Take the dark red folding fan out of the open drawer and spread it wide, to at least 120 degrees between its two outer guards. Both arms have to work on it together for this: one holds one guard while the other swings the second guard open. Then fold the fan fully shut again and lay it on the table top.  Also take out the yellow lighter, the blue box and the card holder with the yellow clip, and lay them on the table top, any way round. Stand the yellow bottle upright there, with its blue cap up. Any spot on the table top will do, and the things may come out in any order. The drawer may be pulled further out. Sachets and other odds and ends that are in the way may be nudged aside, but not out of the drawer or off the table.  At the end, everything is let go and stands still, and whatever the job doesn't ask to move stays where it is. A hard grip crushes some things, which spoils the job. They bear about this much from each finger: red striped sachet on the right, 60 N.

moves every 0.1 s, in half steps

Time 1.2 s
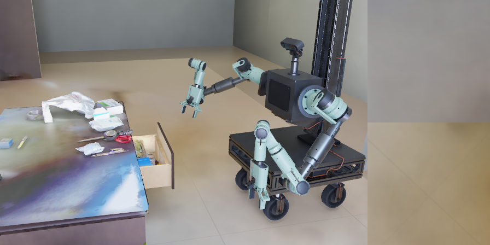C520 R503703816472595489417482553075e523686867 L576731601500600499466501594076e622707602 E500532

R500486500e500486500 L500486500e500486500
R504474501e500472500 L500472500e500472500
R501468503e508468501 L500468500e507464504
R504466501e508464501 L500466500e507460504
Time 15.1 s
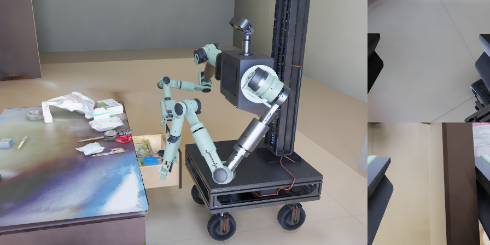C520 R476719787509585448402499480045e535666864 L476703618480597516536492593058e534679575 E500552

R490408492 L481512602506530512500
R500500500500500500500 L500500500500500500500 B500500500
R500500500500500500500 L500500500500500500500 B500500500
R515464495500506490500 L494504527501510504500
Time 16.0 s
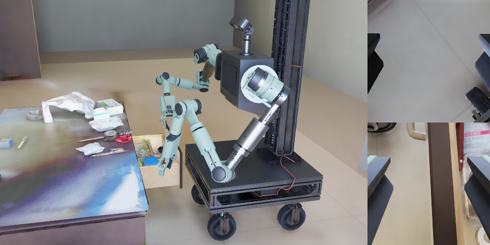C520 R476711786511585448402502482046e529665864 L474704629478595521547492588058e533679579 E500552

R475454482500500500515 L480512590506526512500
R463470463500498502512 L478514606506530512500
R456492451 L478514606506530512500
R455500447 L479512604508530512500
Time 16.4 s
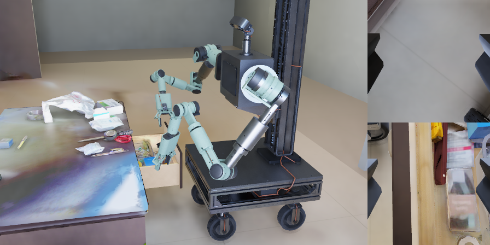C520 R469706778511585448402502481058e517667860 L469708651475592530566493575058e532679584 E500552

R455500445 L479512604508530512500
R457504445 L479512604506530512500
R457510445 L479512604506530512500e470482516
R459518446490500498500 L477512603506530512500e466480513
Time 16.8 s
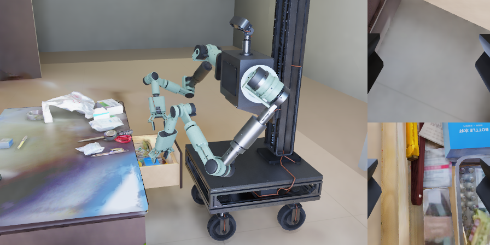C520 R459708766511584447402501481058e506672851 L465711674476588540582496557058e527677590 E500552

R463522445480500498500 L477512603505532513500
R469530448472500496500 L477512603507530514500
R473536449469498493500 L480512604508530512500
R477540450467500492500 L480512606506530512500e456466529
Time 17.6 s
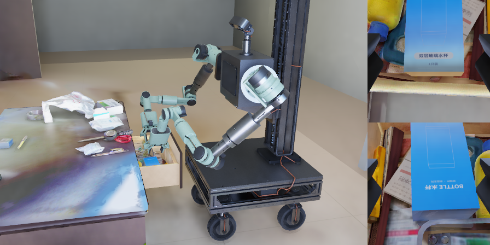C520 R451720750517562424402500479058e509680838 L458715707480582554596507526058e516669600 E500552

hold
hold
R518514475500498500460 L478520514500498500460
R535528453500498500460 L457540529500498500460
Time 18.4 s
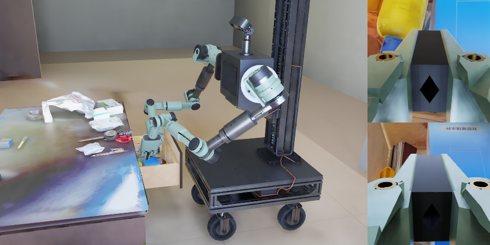C520 R462728735519562424403500476000e515686829 L443728715478582553595506530000e511662610 E500552

R541534446 L453546535500496500500
R541536446500498500500 L457546535e480460559
R527546461 L474552523e486468544
R511554478 L487552511
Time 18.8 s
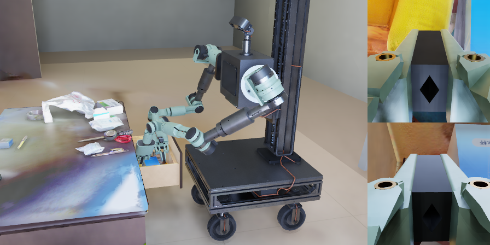C520 R469737725520562424403500474000e520688823 L436739721477581553595507531000e509657621 E500552

R496546489 L506544510
R487536493 L517532508
R479520493 L521518507
R477504493 L523506507e494500480
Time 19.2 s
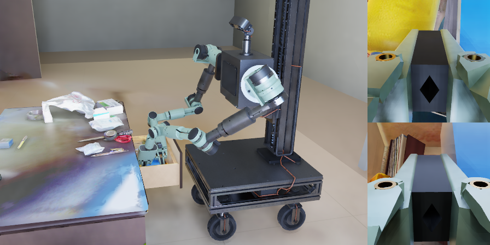C520 R466744724521562425403501474000e518689821 L438745722476582553595507532000e510658623 E500552

R486480497 L514482503e480488471
R494460499 L503462497
R499440494 L503442497
R502428492 L506428493
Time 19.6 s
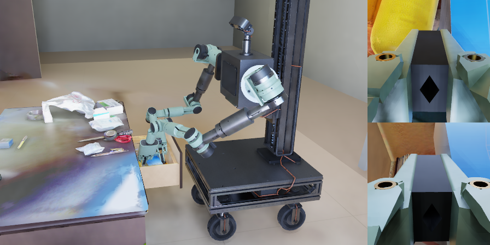C520 R467737723522563425403503474000e517688821 L440738722476582552595507531000e507656617 E500552

R504418491 L508418492
R505412487 L510414490e465464457
R505410487 L509412490e462458461
R505410489 L508410490
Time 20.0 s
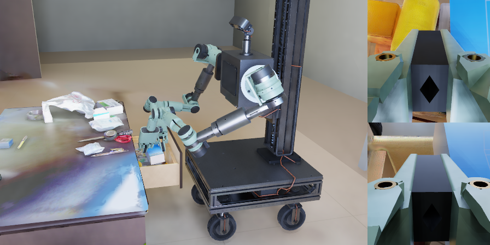C520 R468716721522563425403503474000e513688822 L442717719476582552595507532000e500649608 E500552

R502450492 L505448495
R497488497 L500488500
hold
hold
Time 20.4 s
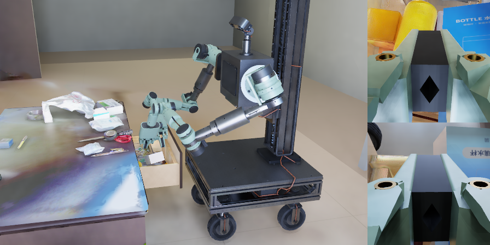C520 R468711720521562424403501474000e511687821 L442712720477582553595507531000e498647607 E500552

hold
hold
hold
R508524512492498498500 L492524506489502493500
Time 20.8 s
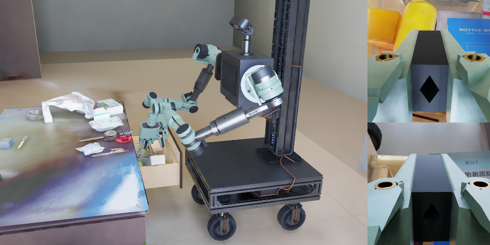C520 R468711720521562424403501474000e511687821 L442712720477582553595507531000e498647607 E500552

R517548524484498498500 L485550513480504487500
R520558529484500496500 L487552520480504487500
R518558527485500494500 L490552518480504487500
R512556519491500496500 L495550513489502493500e506454581
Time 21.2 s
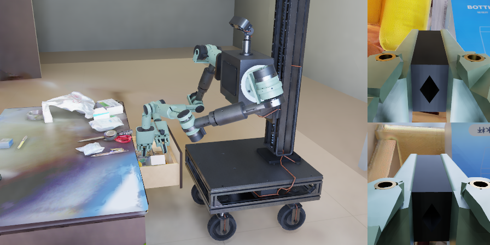C520 R471725726523552418404498472000e521688825 L440726723487591540596502527000e499638629 E500552

R506552512495500497500 L499540512
R501550504 L503544505
R498550500 L504546501e500472527
R491532496 L509526504e496478516
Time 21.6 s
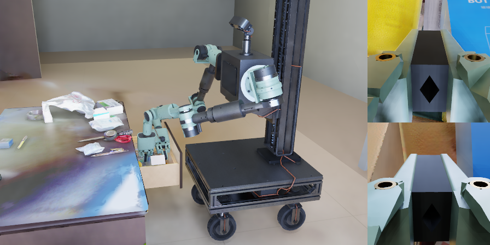C520 R471734727523550417404499473000e524688825 L442735724488591540596501527000e499633635 E500552

R483514494 L512506503
R479504493 L518502504
R479500493 L518502504
R487500495 L510502502
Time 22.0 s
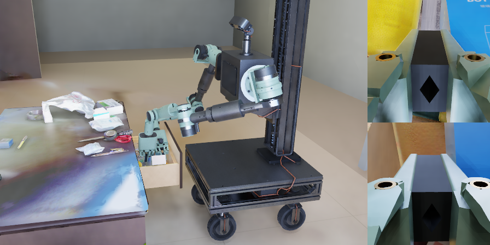C520 R469737726525550417404500471000e520689823 L442735724486591539596503528000e497631633 E500552

R493500496 L504500501
R492500498 L504500501
R494500499 L504500501
R494498499 L504502501
R492498498 L504502501
R494500499 L506500501
R494500499 L506500501
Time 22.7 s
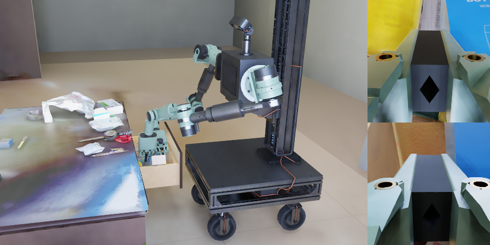C520 R469737726525550417404500471000e520689822 L442735724485591539596504528000e497631632 E500552

R494500499 L504502501
R494500499 L504502501
R494500499 L506502501
R494500499 L504500501
R494500499 L504500501
R492500498 L506502501
R494482499 L506484501
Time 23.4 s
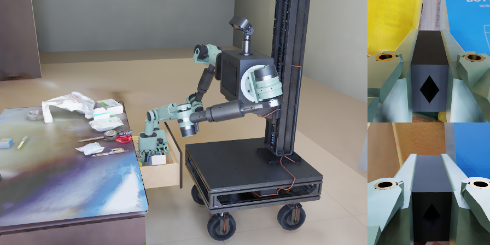C520 R469737726525550417404500471000e520689822 L442735724485591539596504527000e497631632 E500552

R494464499 L504466501
R492448498507502504500 L500448502506500499500
R492438500513502505500 L499436504514500501500
R491430502517502506500 L498430502518498502500
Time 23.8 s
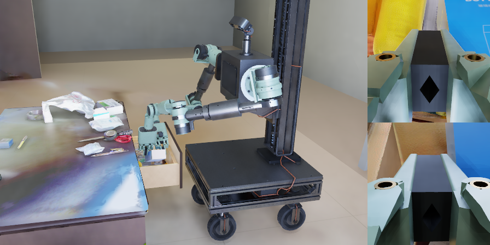C520 R469725726524557422404501471000e517687825 L442723724485588545596503528000e491625622 E500552

R489426502519502506500 L498426502520500502500
R487426501519500508500 L498424502520500504500
R490426500519500506500 L498424502521500505500
R490456498509500504500 L500458502512500503500e495500460
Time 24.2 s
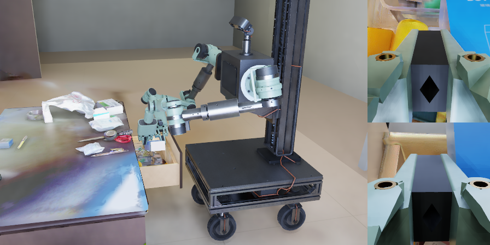C520 R468710727523568430404502471000e507685825 L441708724482580557596502528000e487620609 E500552

R490488498 L502492500
R496498499 L506502501
R495498497 L504500501
R495498497 L503500503
R495498497 L505500503
R495498497 L506500501
R494498499 L503500503
R494498499 L503500503
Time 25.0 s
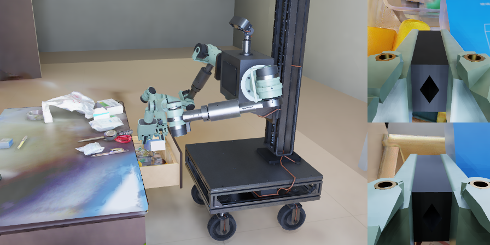C520 R468710726523568430404502471000e505685824 L441708724481580557596502529000e487620607 E500552

R495498497 L503500503
R495498497 L503500503
R492498498 L503500503
R494498499 L505500503
R495496497 L506500501
R495452478 L504456484
R496410462 L502410466
R492396453 L499394461
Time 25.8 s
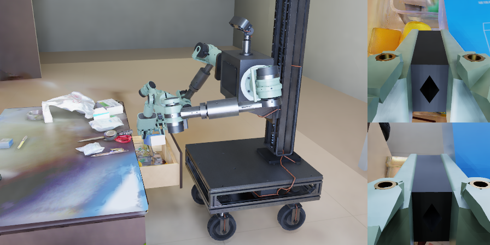C520 R468698722522568431404502471000e498683820 L441696719482580557596502528000e485614601 E500552

R492396453 L499396461e492458445
R492396453 L499398459e495464448
R492396453 L501400457
R488402442 L497404448
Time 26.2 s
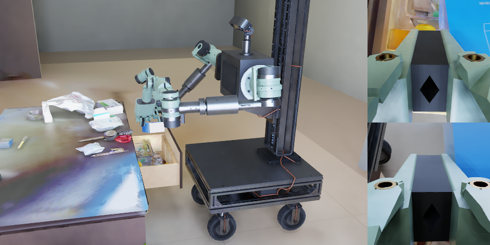C520 R468676712522568431404502471000e482677806 L441674710482580557596502528000e484604589 E500552

R486406433 L493410439
R483420422 L490422428
R479430411 L485432419e511488431
R475448400500504502500 L482452408500502498500e516506428
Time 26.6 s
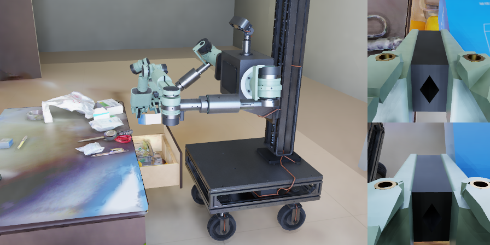C520 R465660695522568430404501471000e469668788 L438659693482580557596503527000e486598575 E500552

R470462395 L479468403
R469476393498504502500 L478482399503500497500
R467486390 L476492398502502498500
R467494390500504500500 L474500398
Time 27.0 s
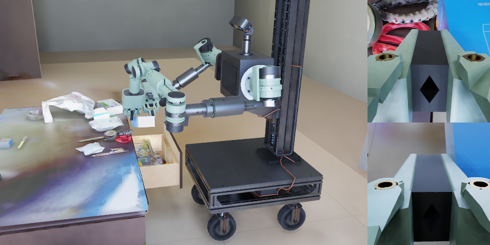C520 R460657675521568430404501472000e465661773 L433655674483580558597502525000e490599561 E500552

R467494390 L474500396
R467494390498504502500 L476500396501500496500e525526452
R467496390e509464424 L476502398e523528460
R467496390500504500500e511458423 L475502400501502496500
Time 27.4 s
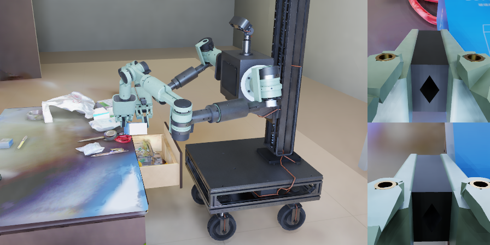C520 R452657649519569430403501474000e466652756 L426655648484580558597502524000e496603549 E500552

R469494391 L476502398
R469498393498504502500 L478504399
R469502393 L478508399500502498500
R478534407 L487540413e517534479
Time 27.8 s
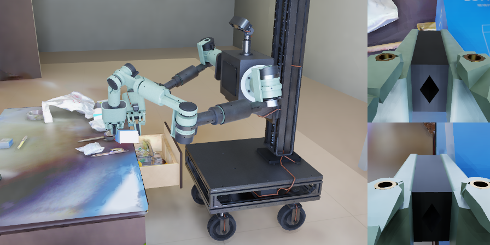C520 R446659627518568429403500475000e470642740 L420656626484580559597503522000e500605543 E500552

R493570423500504498500 L499574430e521554480
R498564452 L506572456
R499544475 L507550479
R496532481 L508538483
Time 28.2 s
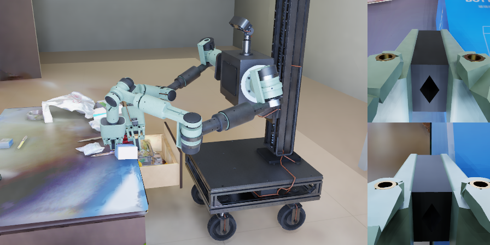C520 R447672617518569430403502476000e477642733 L420669617485580559597502522000e504613540 E500552

R499528477 L508532481
R501526476 L511528480
R501524476 L511528478
R509514488e506506499 L497516487
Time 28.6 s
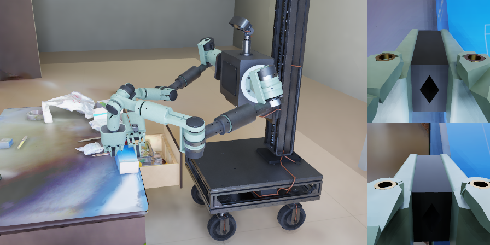C520 R448676613518568429403501477000e478641731 L421675613485580559597501523000e505615538 E500552

R515500499 L485506494
R519500506 L482502498
R523502505 L478500497
R514502503 L488498497
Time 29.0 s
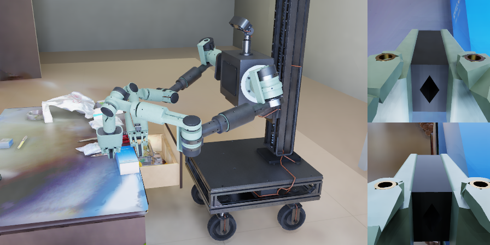C520 R450676613516568428402500478000e480645732 L418676612487580559597500522000e503615541 E500552

hold
hold
hold
R502462511500500500532 L498454502
R503424521500500500532 L497410503
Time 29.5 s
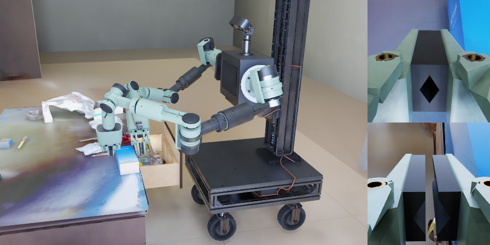C520 R451671615516569429402500478014e480646733 L418670612488580559598499522000e503613541 E500552

R506448553500500500527 L528430531500500502540
R510480582500500500509 L563468555500500502540
R511504595e488560563 L578498561500502500540
R511506595e484556570 L576512561500500500540e525536479
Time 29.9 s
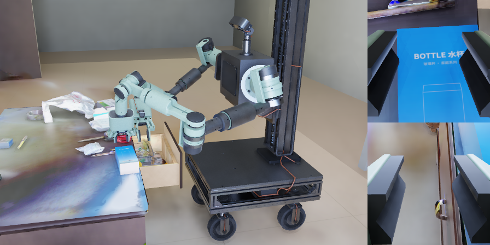C520 R453665632516568428402500478030e478653741 L431663624487580559597499522045e506611536 E500552

R509506594 L578516561500500500535e522540485
R509506594 L580516561500502502524
R509506594 L579516565500502502510
R509504594 L579518565
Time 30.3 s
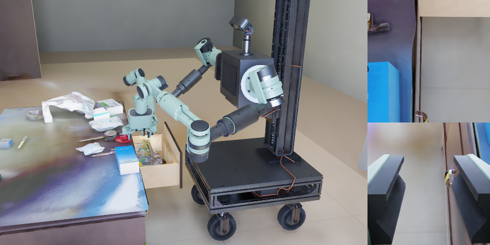C520 R455666650516568429402500478030e478662752 L446665637487580559597500522073e510617534 E500552

R509504594e492534570 L575526566
R507504594e490530572 L570532569e497542520
R505502595 L560544569498500502500e491550531
R505502595 L551556571495498503500
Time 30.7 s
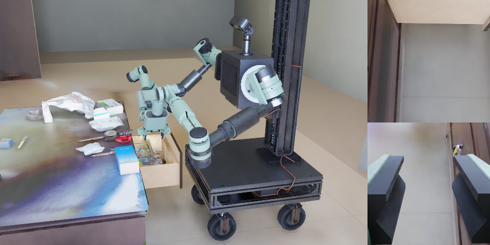C520 R457666670516568428402500478030e476668766 L461672651486580558597500523073e509624537 E500552

R503498593488500497500 L538568568492496508500
R503496593477500495500 L528576566487494511500
R501498595467502492500 L515584561487494511500
R501496595461502491500 L505586559487494511500e492576580
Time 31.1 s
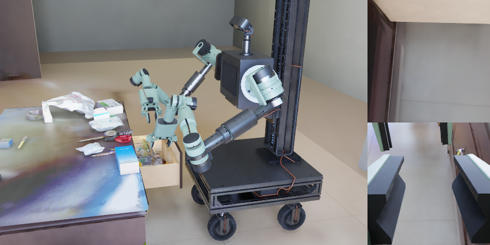C520 R458665693519551416403499478030e486679785 L467691667476584549595511528073e505636552 E500552

R501496595460500489500 L502590556487494511500e499580584
R499492594460500487500 L499590557488494509500
R499492594460502487500 L498590553488494509500
R497490594460502489500 L498590555489494512500
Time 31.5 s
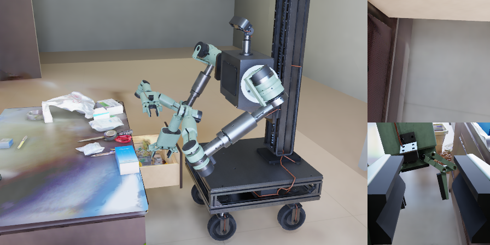C520 R458663710521525406403499478030e501687797 L466708677468586541593520531073e505649567 E500552

R497490594461500489500 L498592555488494509500e521562587
R497488594461500489500 L498590553488494509500
R498494553477500493500 L503550533495496505500
R499500512 L504510509
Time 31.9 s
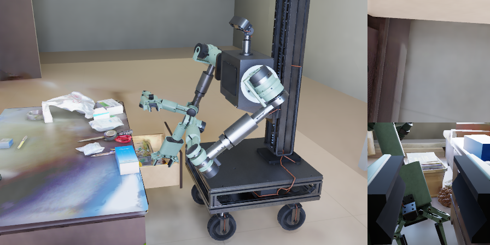C520 R457661728521500402402501479030e509689804 L466726687462587532590528533073e509660583 E500552

hold
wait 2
B500495500
B500490500
B500485500
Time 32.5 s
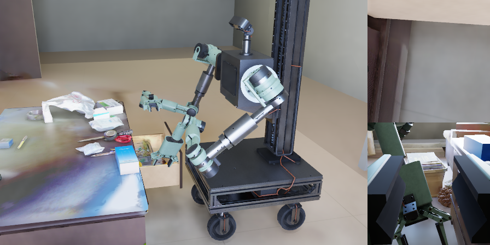C520 R457661729521500402402501479030e509689805 L465726687462587532590528533073e508660584 E500552

B500482500
B500480500
B499480500
B499480500
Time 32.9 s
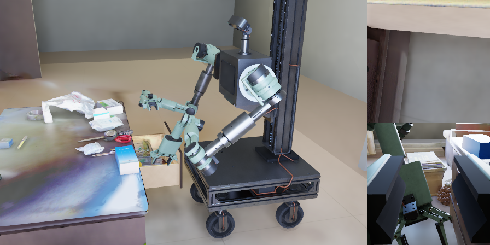C520 R455661733521500402402501479030e508689809 L464726691462586532590528533073e507660588 E500552

B499480500
B499480500
B499480500
B499480500
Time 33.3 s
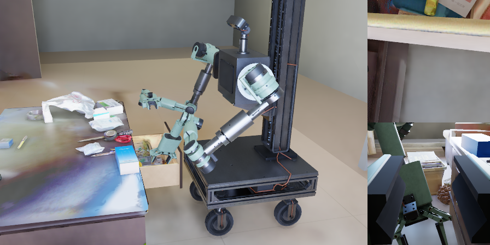C520 R454661739521500402402501479030e507689814 L463726697462586532590528533073e506660593 E500552

B499480500
B499480500
B499480500
B499480499
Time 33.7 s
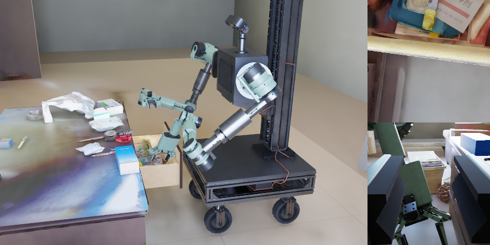C520 R453661744521500402402501479030e506689819 L462726702462586532590528533073e505660598 E500552

B499480499
B500480500
B500480500
B500480500
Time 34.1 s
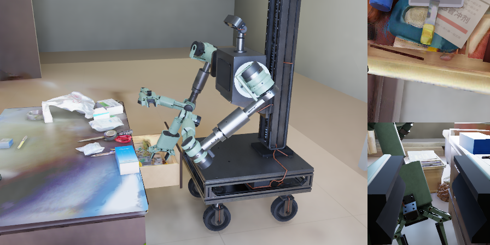C520 R452661748521500402402501479030e505689823 L461726706462586532590528533073e504660603 E500552

B499480500
B499480500
B499480500
B499480500
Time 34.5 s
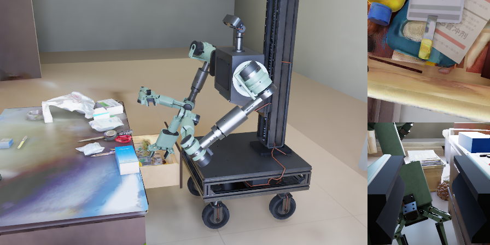C520 R451661754521500402402501479030e504689829 L460726712462586532590528533073e503660608 E500552

B499480500
B499480500
B499480499
B499480499
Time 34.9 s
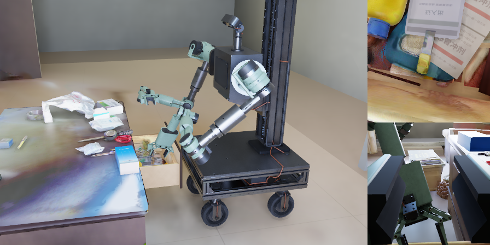C520 R450661759521500402402501479030e502689834 L459726717462586532590528533073e502660613 E500552

B499480500
B499480500
B499480500
B499480500
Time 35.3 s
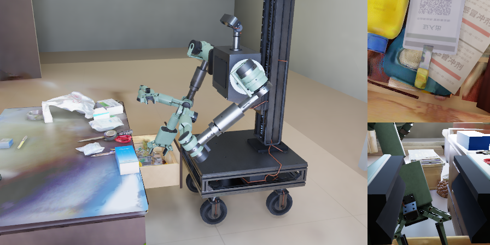C520 R449661764521500402402501479030e501689839 L458726722462586532590528533073e500660618 E500552

B499480500
B499480500
B499480500
B500480499
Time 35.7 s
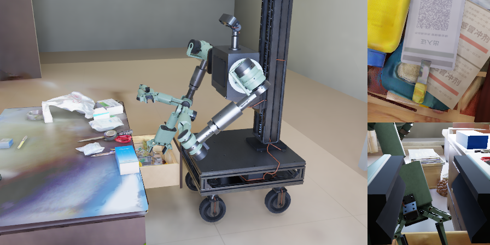C520 R448661768521500402402501479030e500689843 L457726726462586532590528533073e500660622 E500552

B500480499
B500480500
B499480500
B499480500
